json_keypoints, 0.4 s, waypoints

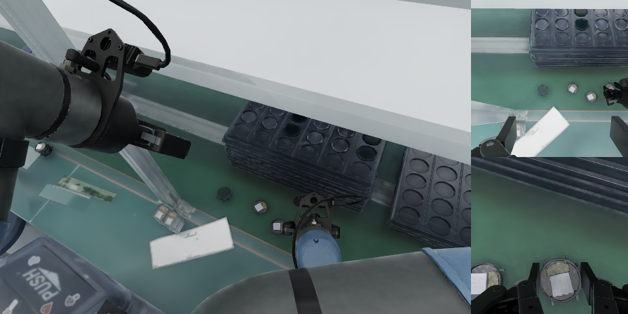R 491 -79 23, 46 19 -87, 37 -93 0, 42. L 373 147 456, 45 1 -89, 2 -100 0, 88. Camera 207 -141 833, 41 36 -84, 47 -87 -15
{"right": {"points": [436.0, -101.4, 127.4, 479.6, -50.3, 23.2, 502.7, -107.9, 23.1]}, "left": {"points": [319.4, 146.1, 563.7, 374.0, 93.0, 456.6, 372.4, 200.5, 456.4]}}

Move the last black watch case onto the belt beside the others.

{"right": {"points": [435.6, -100.8, 124.6, 486.7, -66.4, 20.6, 496.6, -92.0, 20.7]}}
